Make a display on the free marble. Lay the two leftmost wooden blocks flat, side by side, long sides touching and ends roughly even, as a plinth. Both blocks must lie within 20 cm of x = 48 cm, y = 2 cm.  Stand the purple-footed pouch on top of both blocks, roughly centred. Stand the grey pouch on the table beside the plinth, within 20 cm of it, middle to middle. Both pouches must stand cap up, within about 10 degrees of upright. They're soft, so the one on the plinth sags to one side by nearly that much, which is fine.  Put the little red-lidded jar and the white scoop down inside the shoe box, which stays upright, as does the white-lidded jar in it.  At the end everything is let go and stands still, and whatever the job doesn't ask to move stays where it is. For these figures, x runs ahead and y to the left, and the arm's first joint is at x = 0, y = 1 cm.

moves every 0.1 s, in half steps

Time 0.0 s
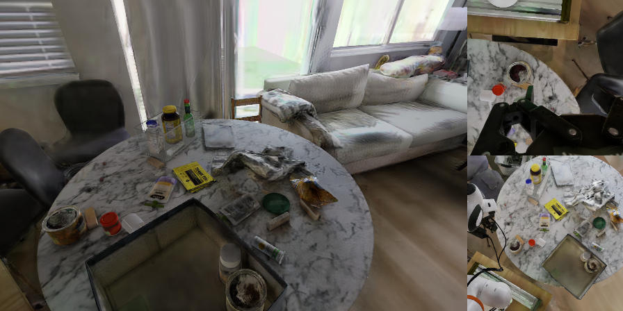C535 R360559363492599488414500552088e342475254

R520520498502512500479
R538542496502522498479
R558562494504534498481
R569574491504540498491
R569570491504540498500
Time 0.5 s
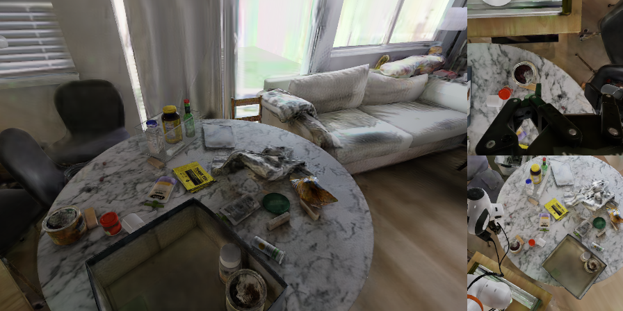C535 R368567362492599490422500563067e341475255

R567570491504540496500
R567570491506540495500
R564566494506540495500
R565568492504540496500
R565570492504542496500
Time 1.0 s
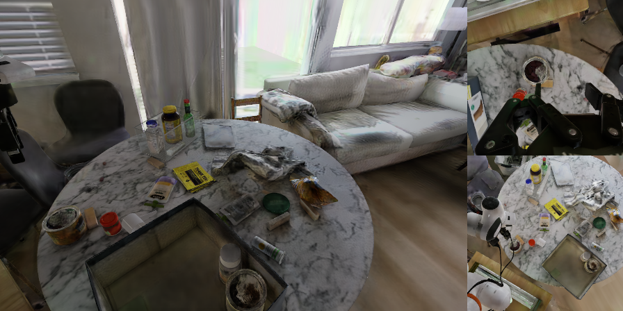C535 R379580360493600494438501579068e340474260

R564566494504540496500
R564570494504540496500
R566570494504542496500
R564568494502540498500
R566570494502540498500
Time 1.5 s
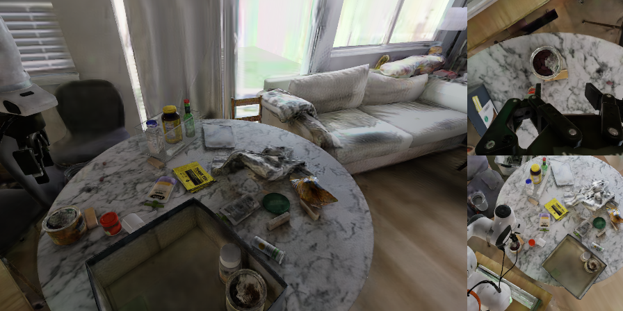C535 R391592359494600497459500591068e342471268

R566572494502542496500
R564570494502540496500
R564572494500540496500
R566574494500540496500
R564570494499538494500
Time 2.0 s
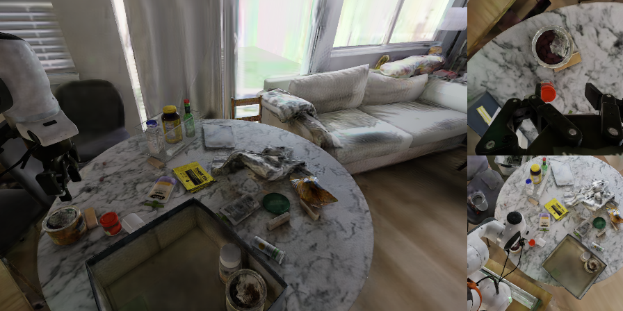C535 R402604358496600500482499598068e349469280

R562568494497536494500
R556562493497532494500
R548554495498528496500
R542544498498524496500
R536536503498520496500
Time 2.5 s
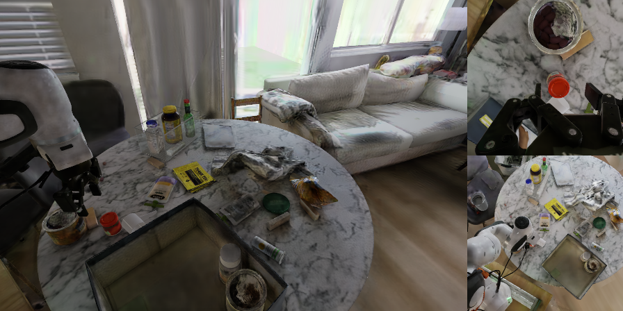C535 R411615356498600500500500600068e358468290

R527522505498514496500
R523518506500512498500
R520514504500510498500
R522514502500510496500
R522516502498510496500
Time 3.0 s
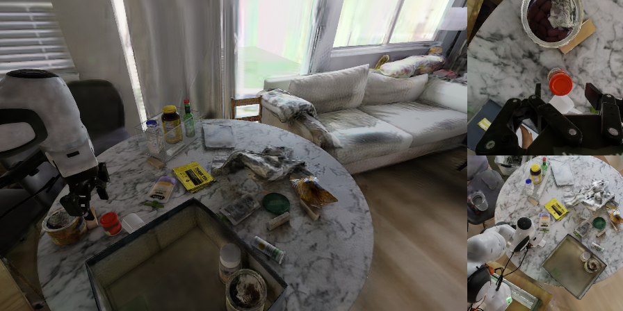C535 R414618356499600500506500600068e363468294

R522516502498510496500
R522516502500510498500
R518512502500508498500
R514508503
R510504503
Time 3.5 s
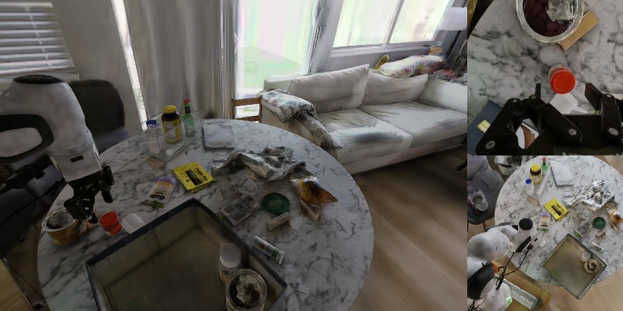C535 R415620355499600500510500599068e366469296

R508500503
R508500503
R508500503
R506500501
hold
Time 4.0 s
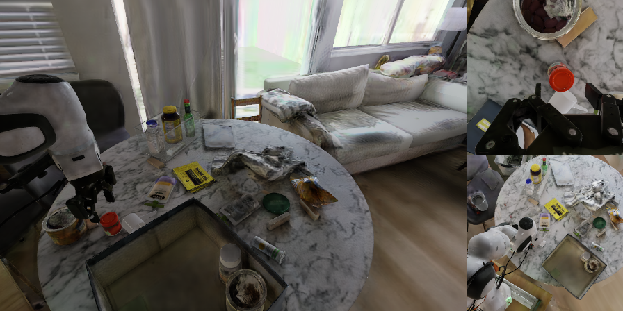C535 R417620356500600500511500599068e367469297

hold
hold
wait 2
R498524502
R498544504
R496560504
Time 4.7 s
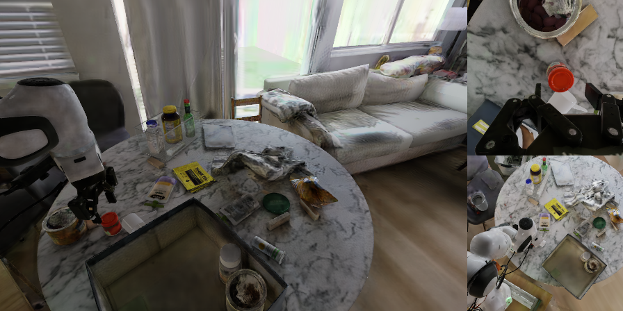C535 R417622356501600500511500599068e369470298

R496556502
R496552502
R500542504
R502534504
R504530502
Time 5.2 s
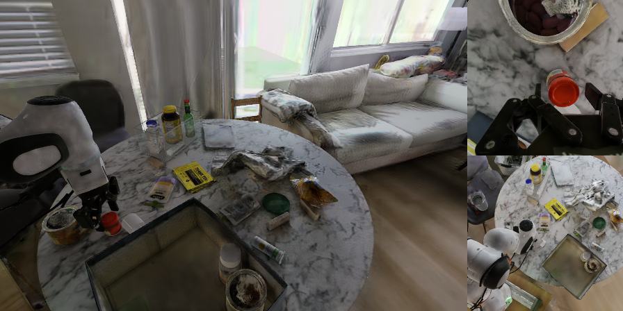C535 R416631357500600500511500599068e379472304

R506526497
R506524497
R504522498
R504522498
R502516498
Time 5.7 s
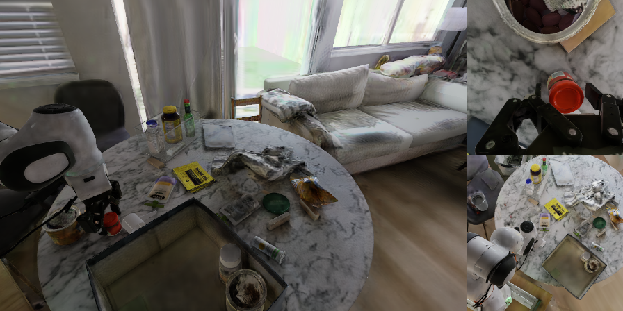C535 R416634357500600500511500599068e383474306

R502510498
R500506500
hold
hold
hold
